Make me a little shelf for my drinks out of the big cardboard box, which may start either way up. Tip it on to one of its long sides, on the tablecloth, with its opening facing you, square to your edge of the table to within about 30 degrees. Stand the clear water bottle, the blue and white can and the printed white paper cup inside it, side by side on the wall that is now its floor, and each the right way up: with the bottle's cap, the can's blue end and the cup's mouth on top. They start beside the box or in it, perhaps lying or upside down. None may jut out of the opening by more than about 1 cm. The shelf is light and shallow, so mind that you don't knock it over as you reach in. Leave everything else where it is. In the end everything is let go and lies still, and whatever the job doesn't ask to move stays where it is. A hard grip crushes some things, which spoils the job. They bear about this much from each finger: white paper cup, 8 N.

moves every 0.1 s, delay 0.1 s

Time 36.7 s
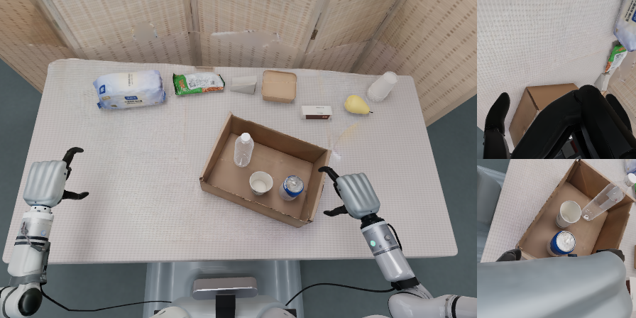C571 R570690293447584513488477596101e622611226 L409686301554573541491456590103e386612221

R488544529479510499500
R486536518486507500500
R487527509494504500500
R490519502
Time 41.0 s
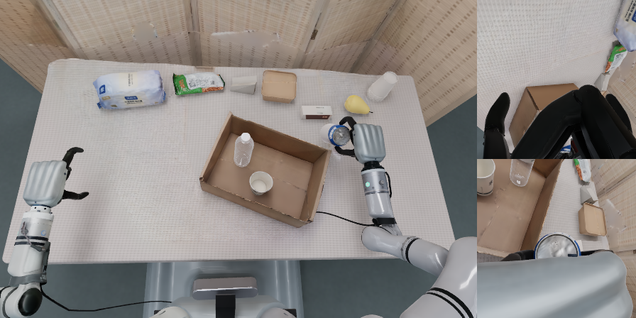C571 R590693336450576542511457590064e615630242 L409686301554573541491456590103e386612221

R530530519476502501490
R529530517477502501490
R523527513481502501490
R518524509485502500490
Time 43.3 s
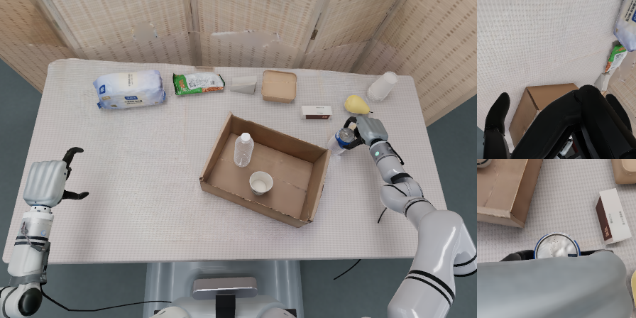C571 R604719347451587508515500599064e606632254 L409686301554573541491456590103e386612221

R502501499
R502501499
hold
hold
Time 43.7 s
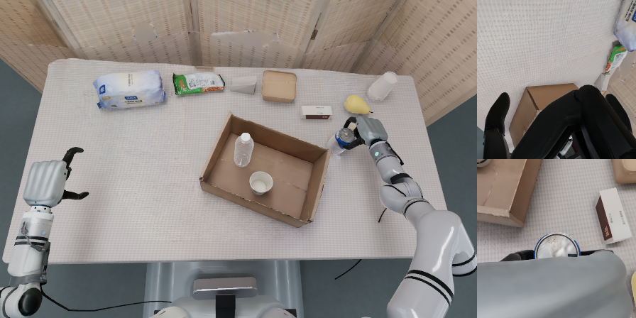C571 R605719347451587508516500599064e606632254 L409686301554573541491456590103e386612221

hold
hold
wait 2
R500500500500500501524
R500500500500500501524
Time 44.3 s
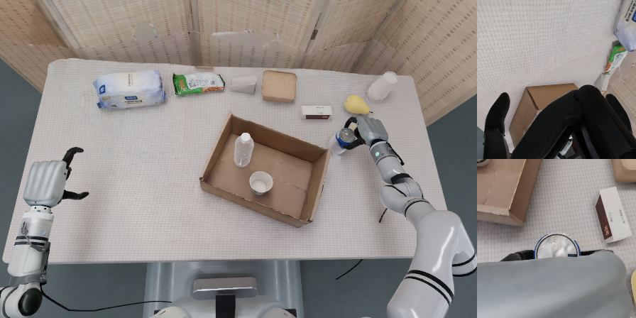C571 R605719347451587508516500599064e606632254 L409686301554573541491456590103e386612221

R500500500500499499519
R499502499499500500506
R499501499
hold
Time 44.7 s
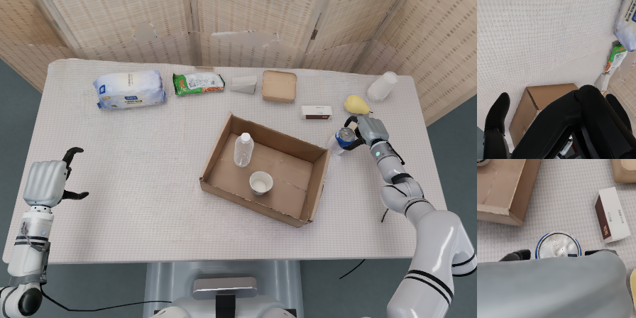C571 R605719347451587508516500599076e606632254 L409686301554573541491456590103e386612221

hold
R505491499
R510482498
R515473497
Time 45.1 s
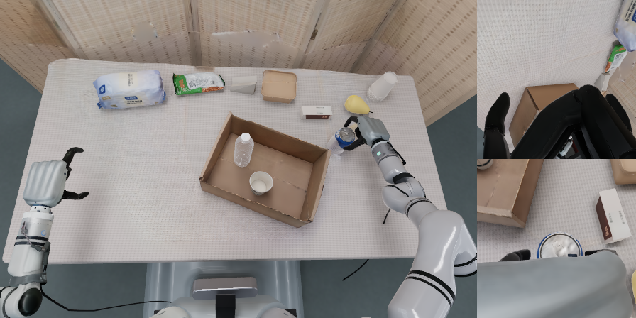C571 R606717346450586508516500599077e607630253 L409686301554573541491456590103e386612221

R515471494
R496477487500497499500
R477484480500494499500
R449491473499493503500
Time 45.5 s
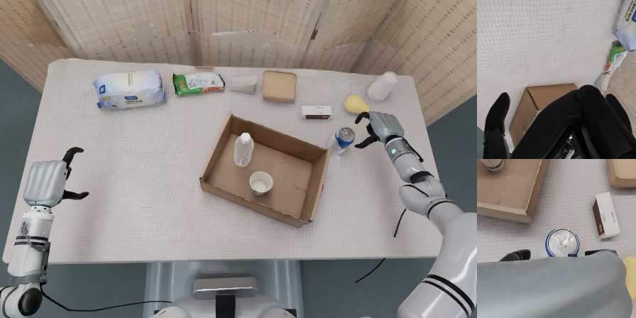C571 R607707343452588506512500599077e610620250 L409686301554573541491456590103e386612221

R440492470500493502500
R432496468500493504500
R434497469500493503500
R434499470500492502500
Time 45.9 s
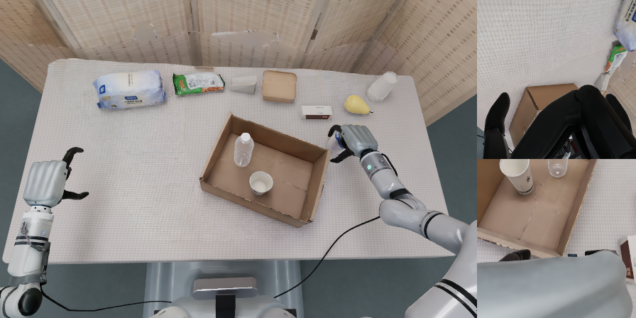C571 R583705329451587499499501600077e611612249 L409686301554573541491456590103e386612221

R434500470500492502500
R433503470500492501500
R433505469500493501500
R442509474500494502500
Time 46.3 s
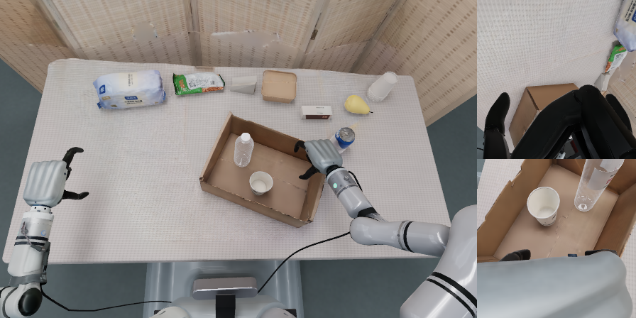C571 R556706316452587493486500599077e607613254 L409686301554573541491456590103e386612221

R452512479500495502500
R470515489
R481517494
R493514499
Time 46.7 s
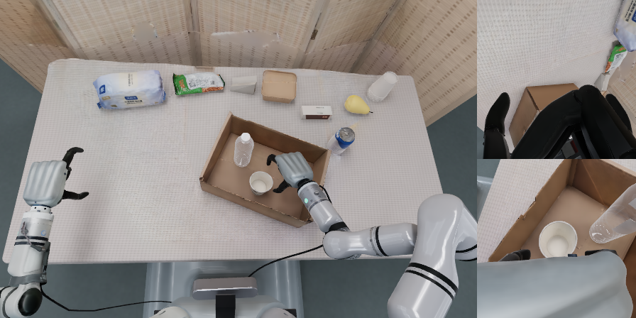C571 R539711308451586490480500598077e601621260 L409686301554573541491456590103e386612221

R496509500
R500504502
R501502501
hold
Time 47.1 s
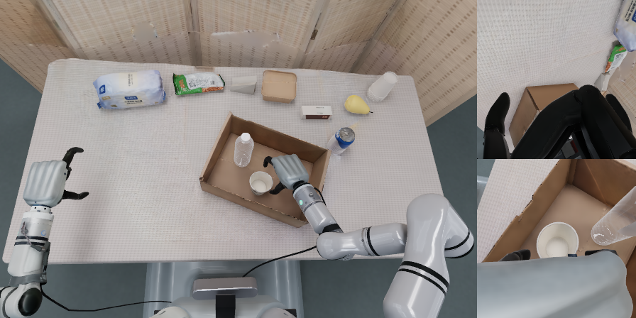C571 R537714308451586490480500598077e600626261 L409686301554573541491456590103e386612221

hold
hold
R497505499500500500517
R493510499500500500517
R489516497500500500510
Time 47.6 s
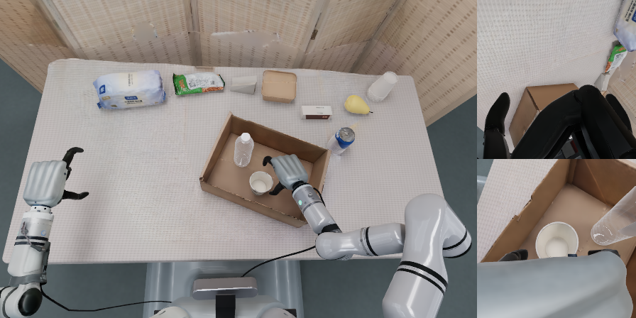C571 R537716307451586490480500598087e599627261 L409686301554573541491456590103e386612221

R487519498
R489515498
R494509500
R498503501
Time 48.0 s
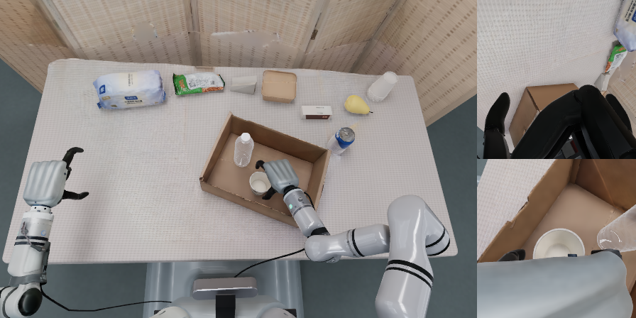C571 R532722306451586490480500598091e596634262 L409686301554573541491456590103e386612221

hold
hold
hold
hold
R500500500500500499466
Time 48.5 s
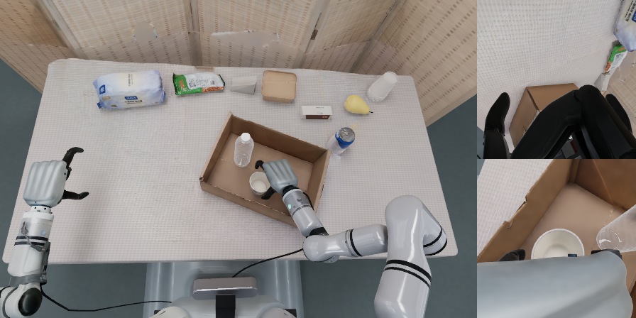C571 R532722306451586491481500598091e595635262 L409686301554573541491456590103e386612221

R500500500500500499466
R499500500500500500483
hold
hold
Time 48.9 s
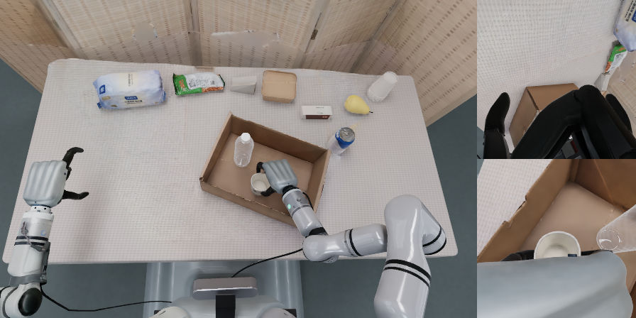C571 R532723306451587491481500598060e595635262 L409686301554573541491456590103e386612221

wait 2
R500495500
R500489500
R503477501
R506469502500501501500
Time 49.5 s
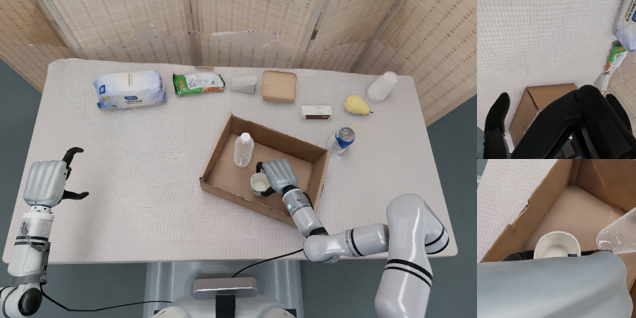C571 R532720306451587490480500598060e596632262 L409686301554573541491456590103e386612221

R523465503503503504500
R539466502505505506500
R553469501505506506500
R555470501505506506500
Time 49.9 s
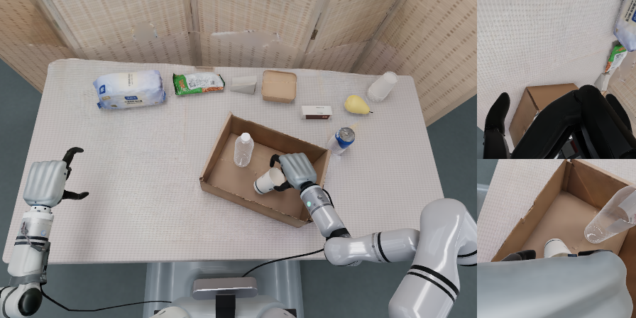C571 R543706308445583497486495599060e605621256 L409686301554573541491456590103e386612221

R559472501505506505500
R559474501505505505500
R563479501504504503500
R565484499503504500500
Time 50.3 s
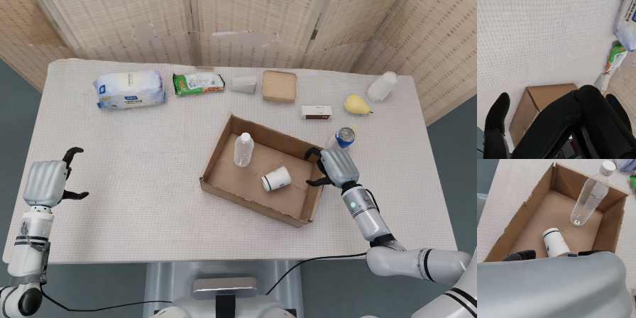C571 R566694309436576507496487599060e616611242 L409686301554573541491456590103e386612221

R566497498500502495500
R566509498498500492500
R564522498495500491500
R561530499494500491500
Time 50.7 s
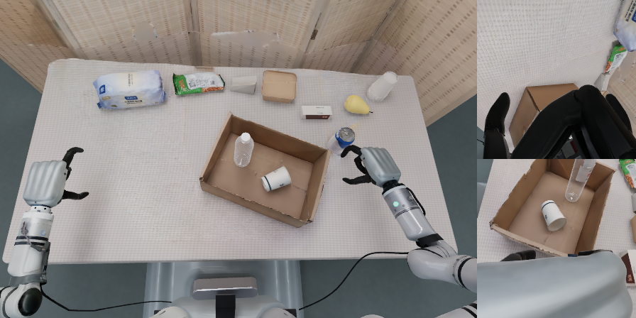C571 R592693311440579509499487599060e618606234 L409686301554573541491456590103e386612221

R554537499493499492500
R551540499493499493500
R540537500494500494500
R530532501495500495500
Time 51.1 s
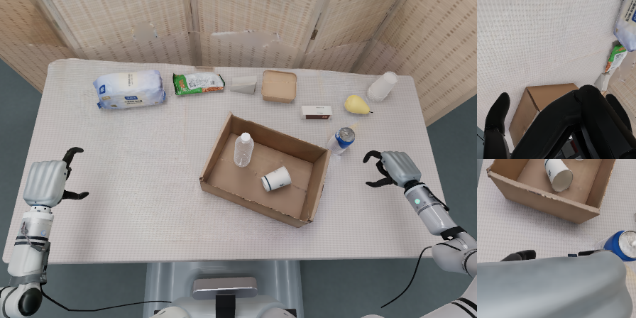C571 R614707312447585503499496600060e619615236 L409686301554573541491456590103e386612221

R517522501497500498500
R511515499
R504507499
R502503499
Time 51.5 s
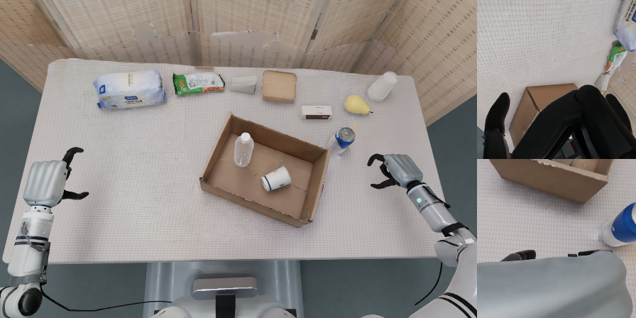C571 R620715312449586500499500600060e618623238 L409686301554573541491456590103e386612221

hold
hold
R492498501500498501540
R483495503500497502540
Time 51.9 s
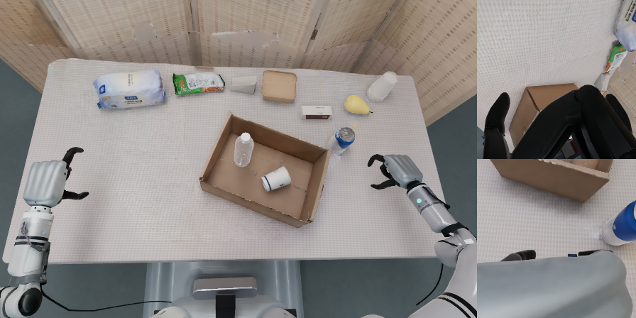C571 R620716312450586499498500600067e618624239 L409686301554573541491456590103e386612221

R461489508501495505524
R447485512502493508507
R437485513500491510500
R436486512499491509500
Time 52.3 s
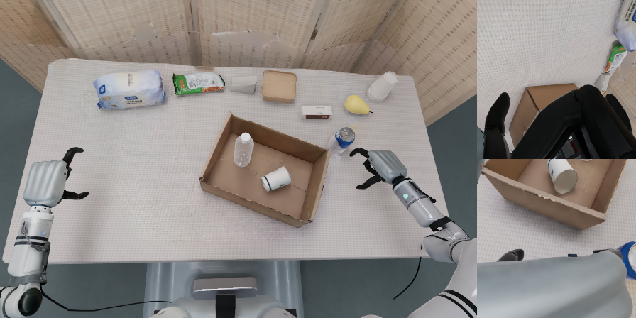C571 R603712315443582495490499600095e616620242 L409686301554573541491456590103e386612221

R435492510493491507500
R436498508488491505500
R438506506487490501500
R440513503487489499500
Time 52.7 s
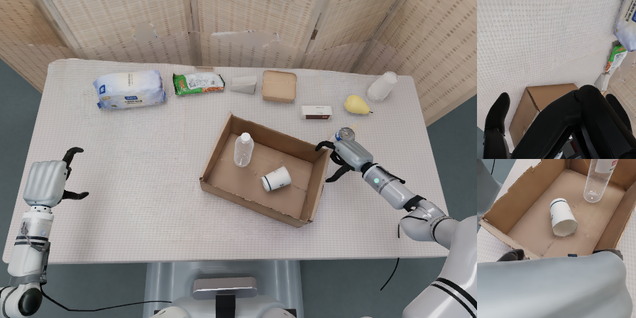C571 R576709318437575479477508597095e610615250 L409686301554573541491456590103e386612221

R450520500489490498500
R461522499492491497500
R479523497496496498500
R488521497
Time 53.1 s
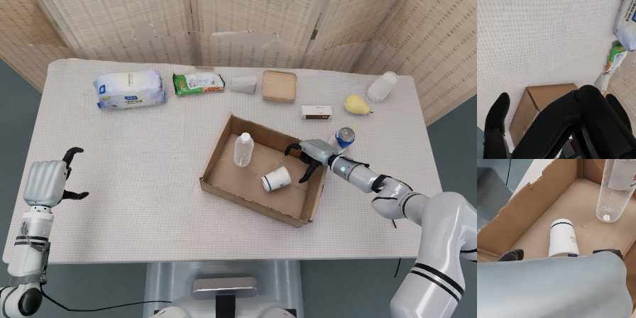C571 R557716317442572461465521591095e601616259 L409686301554573541491456590103e386612221

R497515497
R498509499
R500504501
hold
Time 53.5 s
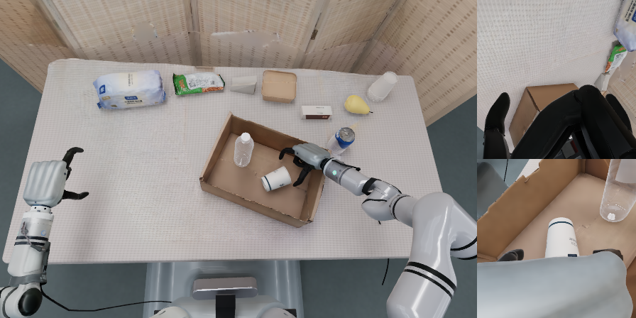C571 R555722316443572461465522591095e601621260 L409686301554573541491456590103e386612221

hold
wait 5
R499505499499500500496
R496511497
R493519494
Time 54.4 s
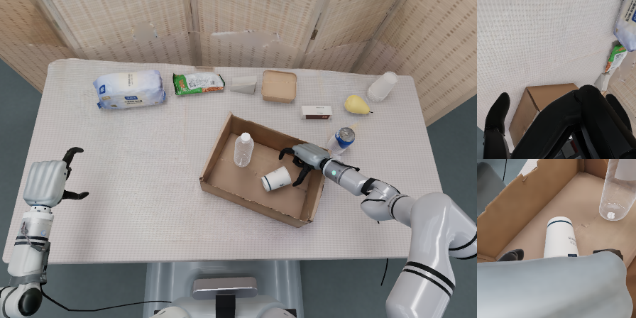C571 R555723316442572461465522591095e600622260 L409686301554573541491456590103e386612221

R491523494
R493518495
R495511497
R498504500
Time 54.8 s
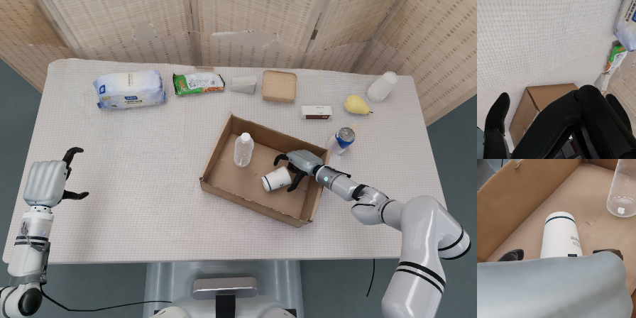C571 R552731314443572460465523591095e599629260 L409686301554573541491456590103e386612221

hold
hold
hold
R500500500500500500464
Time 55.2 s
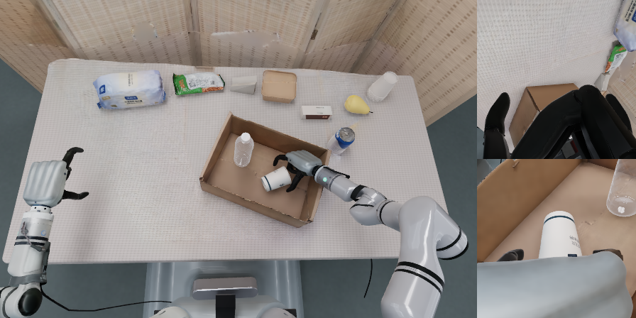C571 R551732314443572460465523591095e599630260 L409686301554573541491456590103e386612221

R500500500500500500464
R500500500500500500486
hold
hold
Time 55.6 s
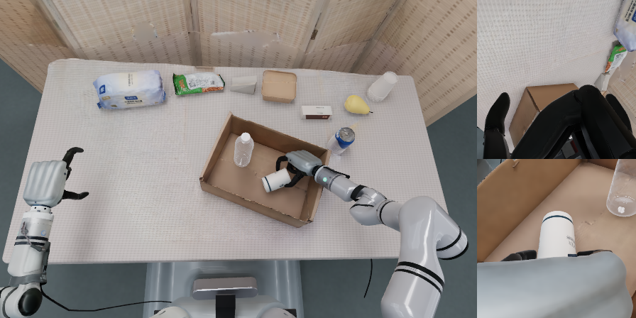C571 R551732314442572460465523591058e599629260 L409686301554573541491456590103e386612221

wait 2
R500491500
R500483500
R503469502506502499500
R505461502511503498500
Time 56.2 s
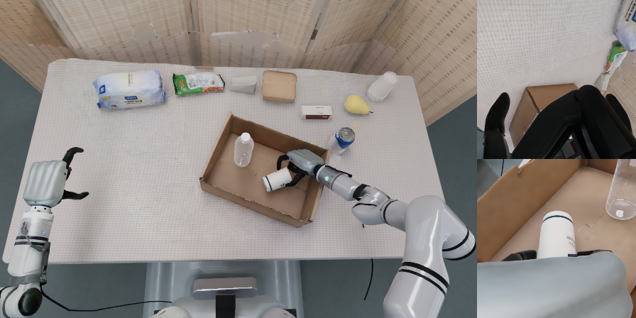C571 R552727314444573462465521591058e601626259 L409686301554573541491456590103e386612221

R511461503515511500500
R516464504520516501500
R521468502520520503500
R524468503521519501500
